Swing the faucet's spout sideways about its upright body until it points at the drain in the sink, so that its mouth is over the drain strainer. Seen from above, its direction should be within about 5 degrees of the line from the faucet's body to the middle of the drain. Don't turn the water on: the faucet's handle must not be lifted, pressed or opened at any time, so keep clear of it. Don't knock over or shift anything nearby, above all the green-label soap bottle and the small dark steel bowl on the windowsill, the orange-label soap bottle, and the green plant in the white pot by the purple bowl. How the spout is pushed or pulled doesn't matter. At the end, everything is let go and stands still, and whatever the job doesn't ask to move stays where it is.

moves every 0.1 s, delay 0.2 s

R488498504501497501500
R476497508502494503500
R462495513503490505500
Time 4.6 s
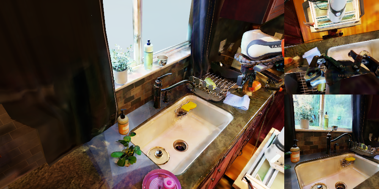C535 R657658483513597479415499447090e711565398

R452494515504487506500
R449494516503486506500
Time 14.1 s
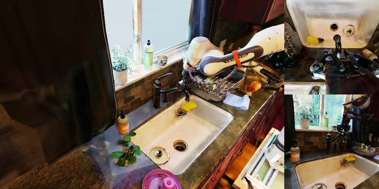C535 R562661486489599513427501431046e674566427

R504499499
R504499499
R504499499
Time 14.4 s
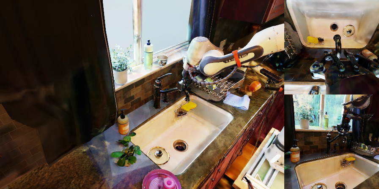C535 R562661486489599513428501431046e674566427

R510488493500501501540
R516477487500501501540
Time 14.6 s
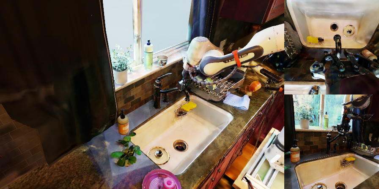C535 R562661486489599513428501430046e674566427

R529465473500501501540
R542457460499501500530
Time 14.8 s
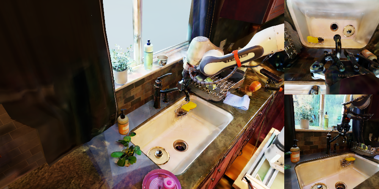C535 R562659486488598513428501430060e675566426

R541465459498501499518
R535476464498501499505
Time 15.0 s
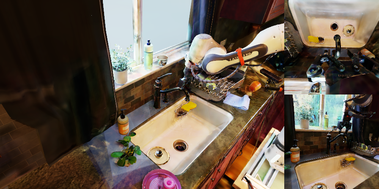C535 R565654484488598514428501430085e680564423

R525488473
R518497480497502500500
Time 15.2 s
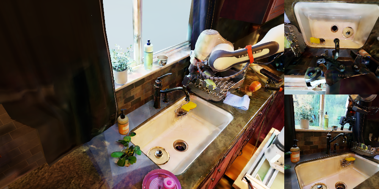C535 R571647479488598515429502430090e686563419

R513501483496502500500
R511501484496502500500
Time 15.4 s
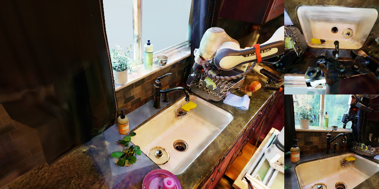C535 R573646477488598515429502430090e689563416

R510499484497502500500
R510497484497501500500
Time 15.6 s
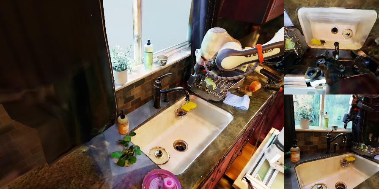C535 R574647476488598515429501430090e690562416

R509497485497501500500
R508497486497502500500
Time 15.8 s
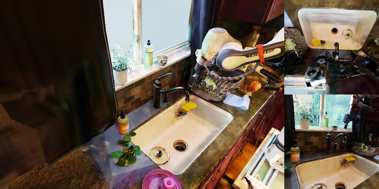C535 R575646475488598515429501430090e691562415

R507498487497502499500
R506499488497502499500
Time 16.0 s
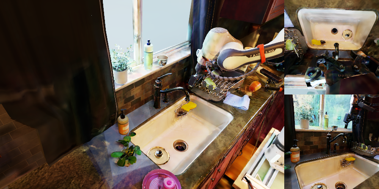C535 R575646475487598515429501430090e691562415

R505500489497502499500
R504500489497502500500
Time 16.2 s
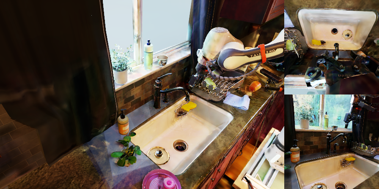C535 R576646475488598515429502430090e692562415

R504499491
R503499493
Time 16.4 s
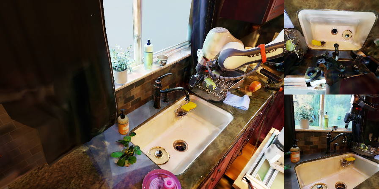C535 R576646473488598513428501430090e692562414

R503499496
hold
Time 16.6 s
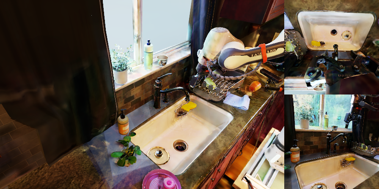C535 R576646472488598512428500430090e693562414

hold
hold
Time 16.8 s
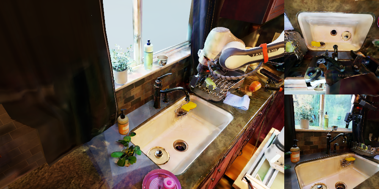C535 R577645472488599512428500431090e693562414

R498501501
R498501501
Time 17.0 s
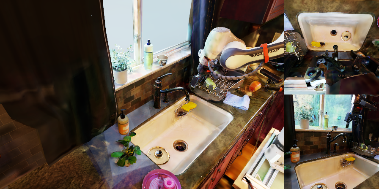C535 R577646472488599512428500431090e693562414

R498500501
R498500501
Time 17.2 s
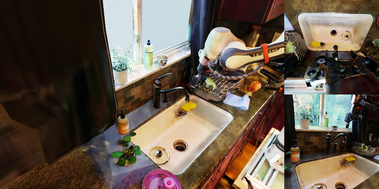C535 R577646472488599512427500431090e693562414

R498500501
R498500501
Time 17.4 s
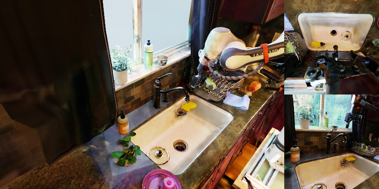C535 R577646472488599512427500431090e693562414

R498500501
R498500501
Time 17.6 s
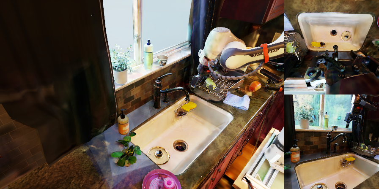C535 R577646472488599512427500431090e693562414

R498500501
R498500501
